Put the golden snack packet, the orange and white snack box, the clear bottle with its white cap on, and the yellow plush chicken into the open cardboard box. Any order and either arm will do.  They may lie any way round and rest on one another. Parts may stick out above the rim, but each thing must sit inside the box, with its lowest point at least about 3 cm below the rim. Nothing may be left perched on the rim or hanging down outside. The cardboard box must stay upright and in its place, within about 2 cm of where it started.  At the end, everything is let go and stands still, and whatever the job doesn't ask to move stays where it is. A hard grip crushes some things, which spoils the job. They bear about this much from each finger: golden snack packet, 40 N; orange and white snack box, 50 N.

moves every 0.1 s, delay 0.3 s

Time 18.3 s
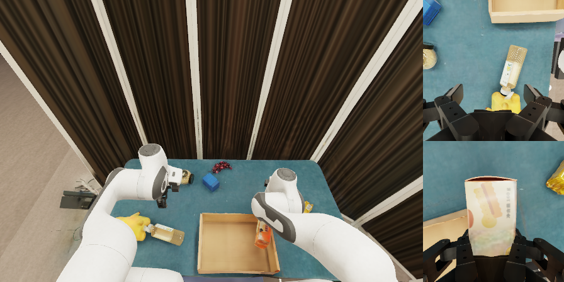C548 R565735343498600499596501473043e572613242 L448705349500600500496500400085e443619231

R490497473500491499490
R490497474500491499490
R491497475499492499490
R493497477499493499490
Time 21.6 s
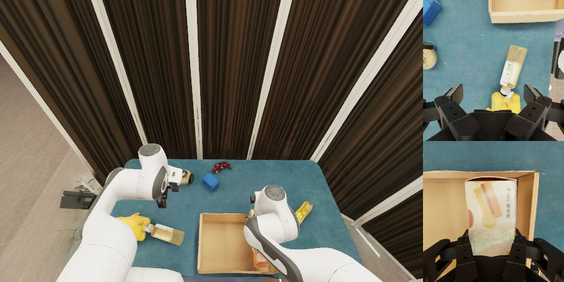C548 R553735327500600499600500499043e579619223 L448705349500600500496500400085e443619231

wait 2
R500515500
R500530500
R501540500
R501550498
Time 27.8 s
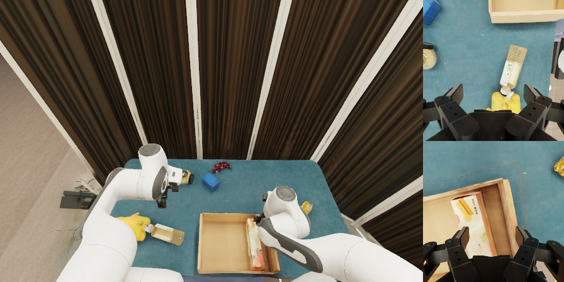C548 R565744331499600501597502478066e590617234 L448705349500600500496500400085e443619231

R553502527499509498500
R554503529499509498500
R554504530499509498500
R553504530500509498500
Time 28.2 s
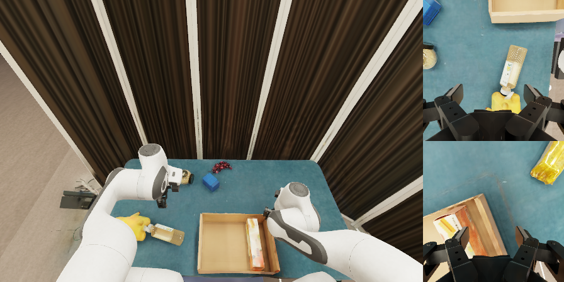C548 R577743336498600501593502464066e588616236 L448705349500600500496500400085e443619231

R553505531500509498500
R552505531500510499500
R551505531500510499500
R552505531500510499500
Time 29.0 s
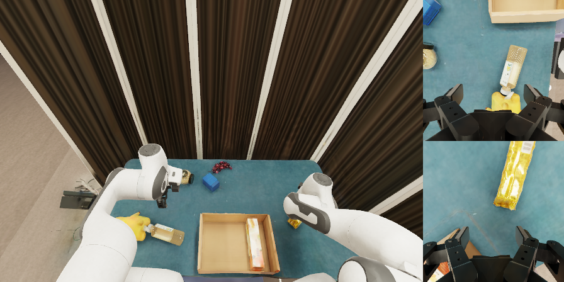C548 R603744346499600500582501443066e586613251 L448705349500600500496500400085e443619231

R546520531500508497500
R537518526500505496500
R529521522500504496500
R521523519500503497500
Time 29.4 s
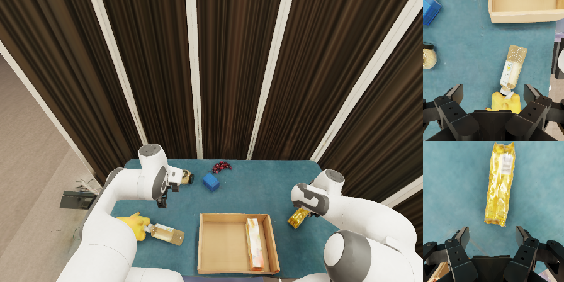C548 R616745351497600500574503433066e583612262 L448705349500600500496500400085e443619231

R517523517500502497500
R515522516500502497500
R514519516501501497500
R512517516501500497500
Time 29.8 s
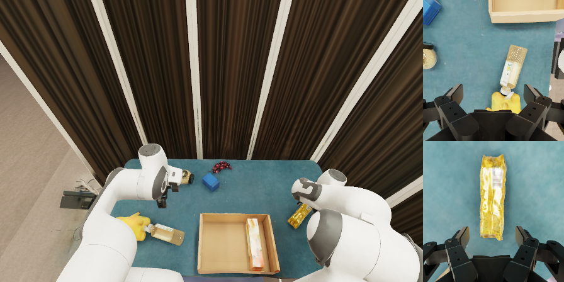C548 R624751354497600500568502427066e579614276 L448705349500600500496500400085e443619231

R512515515501500497500
R512514514
R513514513501500498500
R513513513
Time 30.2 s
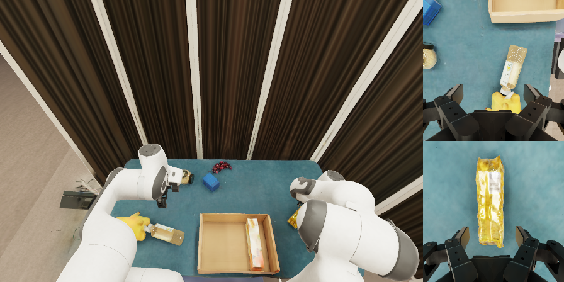C548 R625755355498600499565500424066e577616283 L448705349500600500496500400085e443619231

R512510512
R511508512
R509506512502498498500
R508506512502498498500
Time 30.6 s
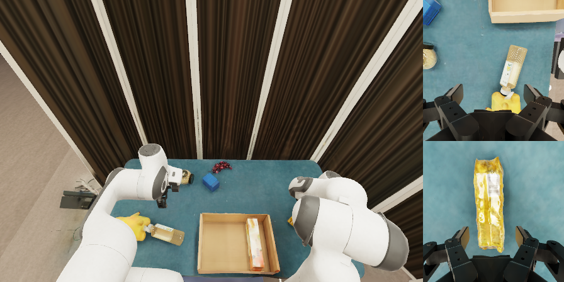C548 R626758356498600498564500423066e576617287 L448705349500600500496500400085e443619231

R508505512502498498500
R508505511502498498500
R507505509
R505504506
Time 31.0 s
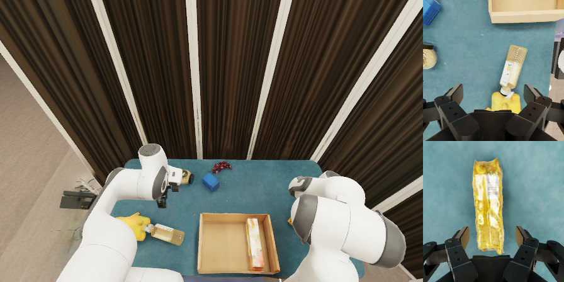C548 R627758356499600499564500423066e575618288 L448705349500600500496500400085e443619231

R503503503
R501501502
hold
hold
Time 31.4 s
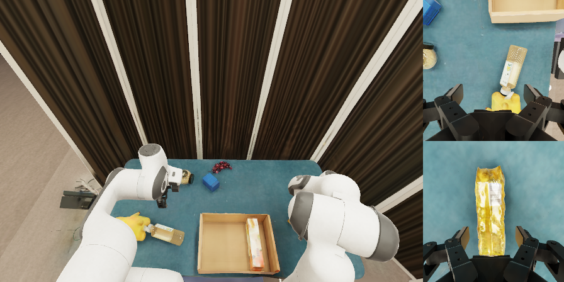C548 R629759359500600500565500424066e575619291 L448705349500600500496500400085e443619231

R499498499
R499498499
R499498499
R498498499
R498498499
R498498499
R498498499
R498498499
R498499499
R499500498
R499500497
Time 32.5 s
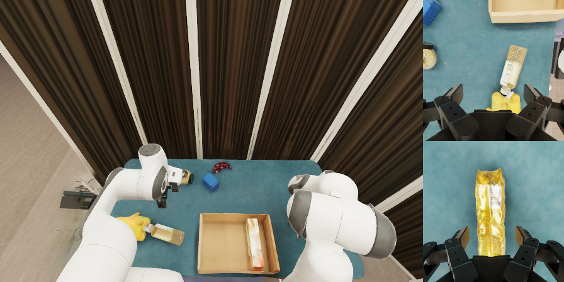C548 R629760359501600500565499424066e575619292 L448705349500600500496500400085e443619231

R499501497
R499501497
R499501498
hold
hold
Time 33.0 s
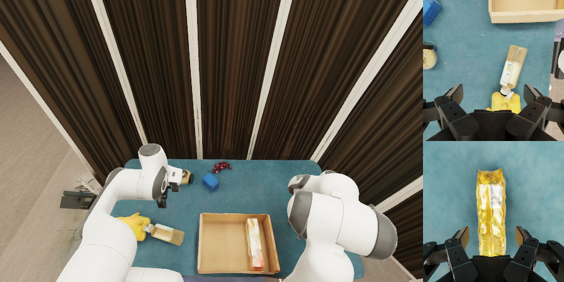C548 R629759359501600500565500424066e575619291 L448705349500600500496500400085e443619231

hold
hold
R500513500500500500519
R499524500500499500519
R499532501500499500516
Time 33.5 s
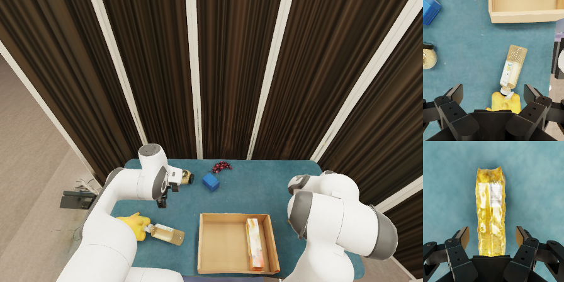C548 R629760359500600500565500424066e575619291 L448705349500600500496500400085e443619231

R502529501499499499508
R504529501
R505527503
R505525505
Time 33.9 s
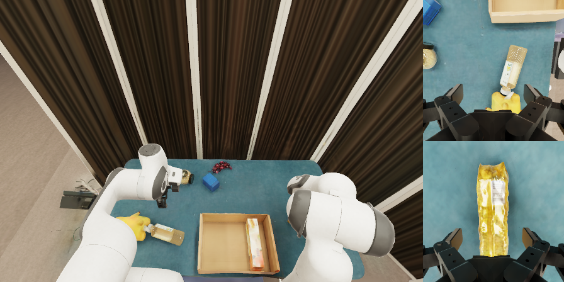C548 R627763358498600501565502424085e575620293 L448705349500600500496500400085e443619231

R505523506
R506521507
R506519508
R506518508
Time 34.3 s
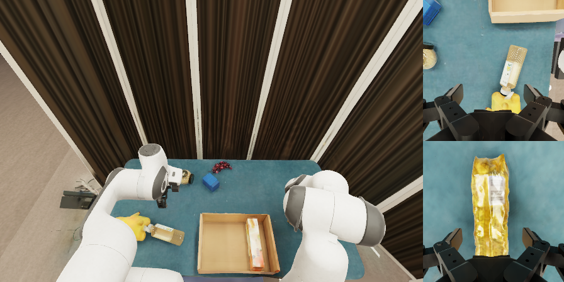C548 R627769357498600501565502424085e575623298 L448705349500600500496500400085e443619231

R506518508
R505517508
R505515507
R505512507
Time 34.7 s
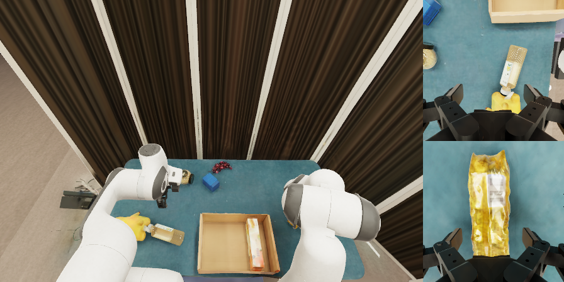C548 R627772357499600500565501424085e575624301 L448705349500600500496500400085e443619231

R505510507
R505509508
R505508508
R505508508
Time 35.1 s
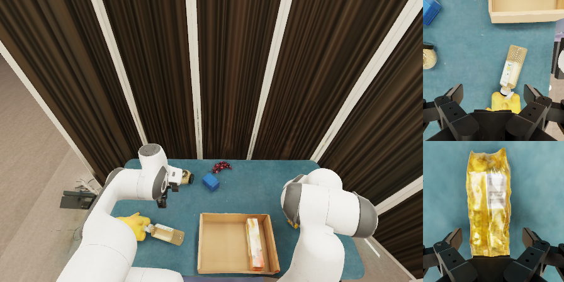C548 R627774357499600500565501424085e575625303 L448705349500600500496500400085e443619231

R505508506
R504507504
R502504502
hold
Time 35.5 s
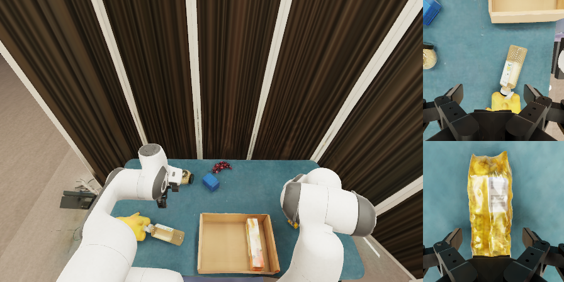C548 R627775358499600500565501424085e575626304 L448705349500600500496500400085e443619231

hold
R499497500
R499497500
R499498499
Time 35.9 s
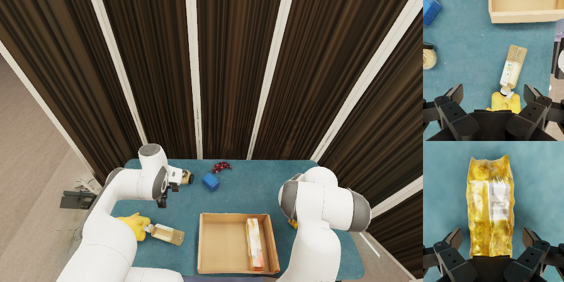C548 R628777359500600500566500425085e575628306 L448705349500600500496500400085e443619231

R499498499
R499498499
R499498499
R499498499
R499498499
R498498499
R498498499
R498499498
R498499498
R498500497
R499500497
R499500498
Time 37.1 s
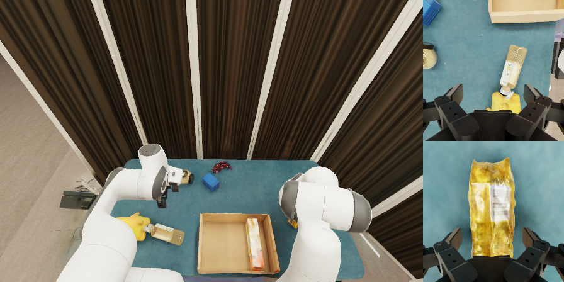C548 R628776359500600500565500424085e575628306 L448705349500600500496500400085e443619231

hold
hold
R500500500500500500460
R500500500500500500460
R500500500500500500460
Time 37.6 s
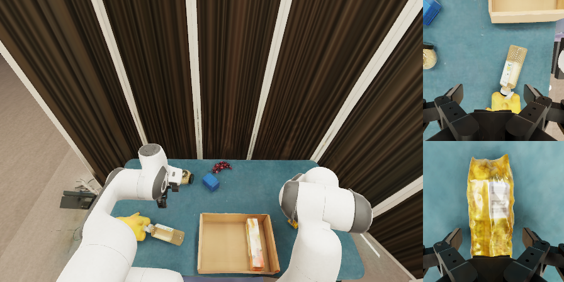C548 R628776359500600500565500424085e575628306 L448705349500600500496500400085e443619231

R500500500500500500460
R500500500500500500460
R500500500500500500460
R500501500500500500460
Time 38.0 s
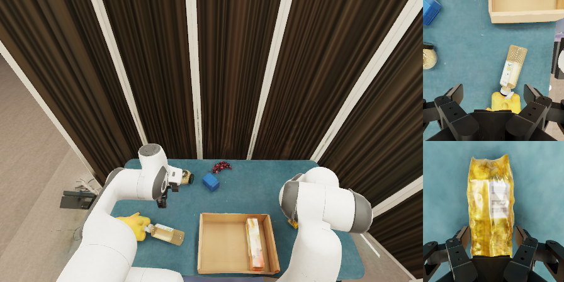C548 R628776359500600500565500424060e575627306 L448705349500600500496500400085e443619231

R501501500500500500460
R501501500500500500460
R501501500500500500460
hold
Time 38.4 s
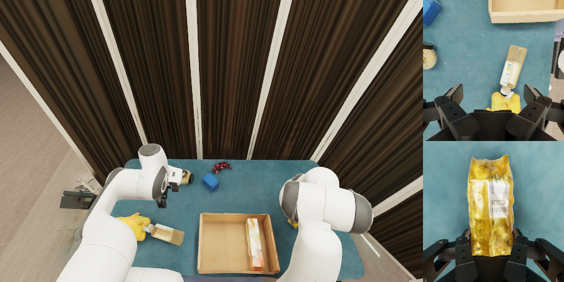C548 R628776359500600500565501424046e575627305 L448705349500600500496500400085e443619231

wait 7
R500478500
R500456500
R498434499
R491419498
R475417492500497503490
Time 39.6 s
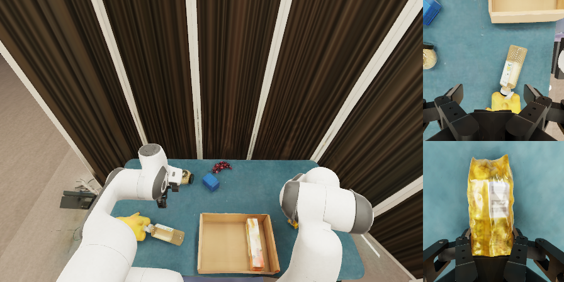C548 R628776359500600500565501424046e575627305 L448705349500600500496500400085e443619231

R463421485500493504490
R452440479500491504490
R446456475501491504490
R446469473500492503490
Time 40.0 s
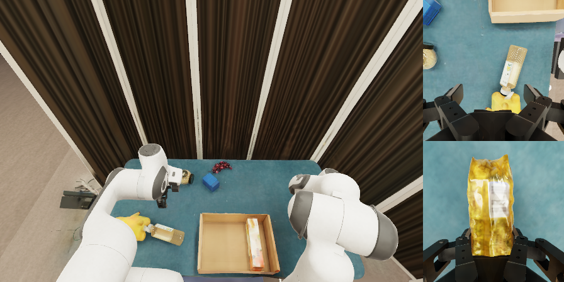C548 R630755360503600500569497428046e576618288 L448705349500600500496500400085e443619231

R446481472500492502490
R447489473500492501490
R449493473500492500490
R465495478499495500490
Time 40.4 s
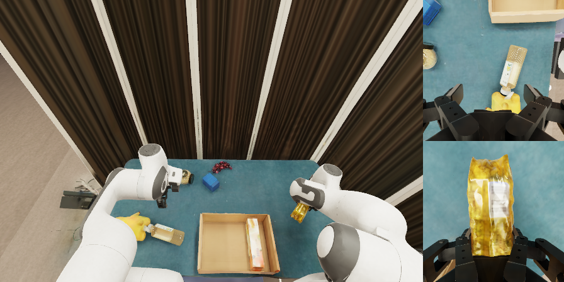C548 R617742356500600500577500436046e582613265 L448705349500600500496500400085e443619231

R467495478499495499490
R467495478499494499490
R462496476499493498490
R471496480499495498490
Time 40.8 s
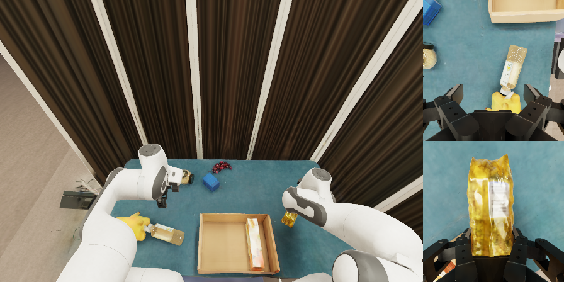C548 R602742350499600501583502444046e584613254 L448705349500600500496500400085e443619231

R469496480499495498490
R467496479499494498490
R462496477499493498490
R471496481500495498490
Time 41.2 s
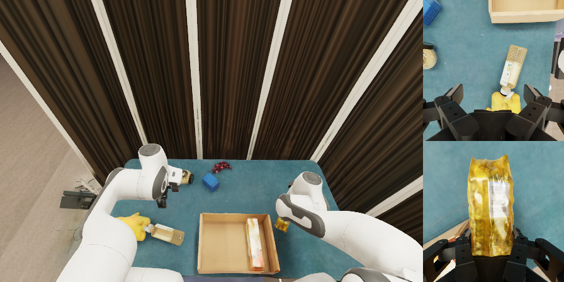C548 R592742346498600501587502451046e585613248 L448705349500600500496500400085e443619231

R468496481500495498490
R466496480500494498490
R460496478500492498490
R469496482500495498490
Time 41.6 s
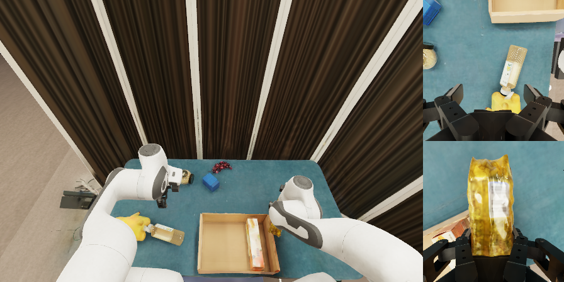C548 R582742341498600500591502459046e586614243 L448705349500600500496500400085e443619231

R468496481500495498490
R466497481499494498490
R460497479499493498490
R469497483499495499490
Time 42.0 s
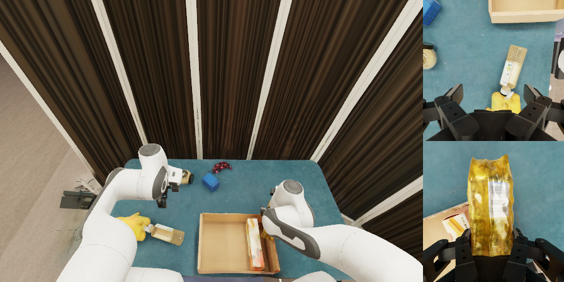C548 R571743337498600501594502467046e587615239 L448705349500600500496500400085e443619231

R466497481499495499490
R464497480499495500490
R457497478499494500490
R466497482499496500490
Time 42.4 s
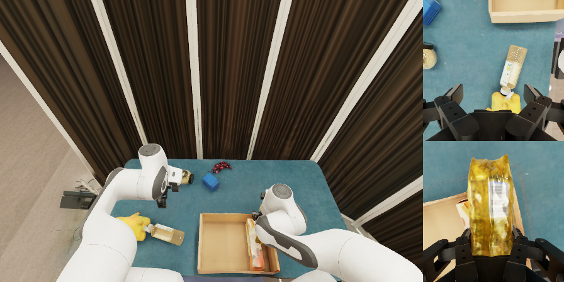C548 R561743333500600501597501475046e588616237 L448705349500600500496500400085e443619231

R465497481499495499490
R463497480500495499490
R460497479500494500490e515503504
R467497482500496500490e515503505
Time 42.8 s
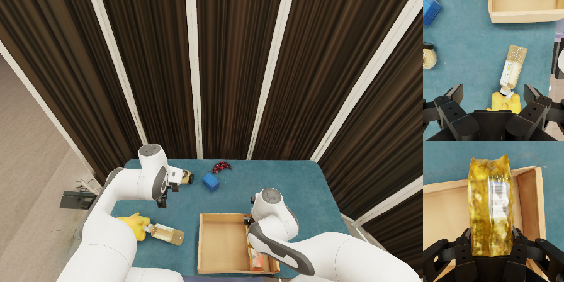C548 R551743328499600500599501484046e590616237 L448705349500600500496500400085e443619231

R470497484499497500490
R474497487499498500490
R476497488500498500490
R479498489500499500490
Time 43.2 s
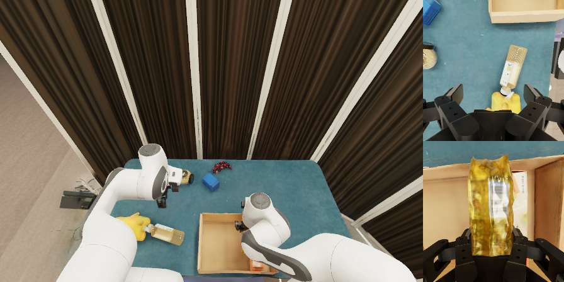C548 R541744324500600500600500492046e591616238 L448705349500600500496500400085e443619231

R482498491500499500490
R484499492
R485499493
R486499494500501500490
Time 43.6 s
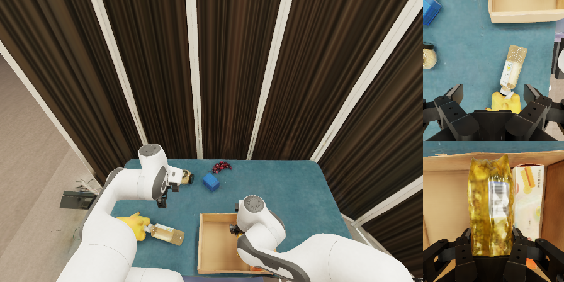C548 R535744321500600500600500497046e593616240 L448705349500600500496500400085e443619231

R486499495
R486500495500500500490
R488500497
R491500498
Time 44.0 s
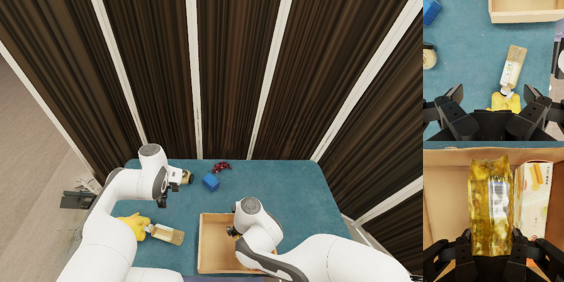C548 R532743319500600500600500499046e593616241 L448705349500600500496500400085e443619231

R493500499
R494500500500503499490
R494499500500503500490
R494499500500503500490
